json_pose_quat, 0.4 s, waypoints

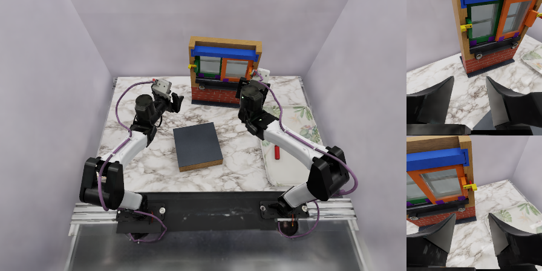R 429 -169 293, 95 -31 -9, -31 -95 -2, 60. L 432 152 254, 87 -49 -3, -49 -87 0, 60. Camera -167 47 949, 50 -1 -87, -2 -100 0
{"right": {"position": [0.429, -0.169, 0.293], "rotation": [0.098, 0.728, -0.122, 0.667], "gripper": 0.060}, "left": {"position": [0.432, 0.152, 0.254], "rotation": [0.179, 0.695, -0.182, 0.672], "gripper": 0.060}}

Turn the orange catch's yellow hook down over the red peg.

{"right": {"position": [0.429, -0.168, 0.289], "rotation": [0.102, 0.733, -0.117, 0.662]}, "left": {"rotation": [0.179, 0.694, -0.183, 0.673]}}
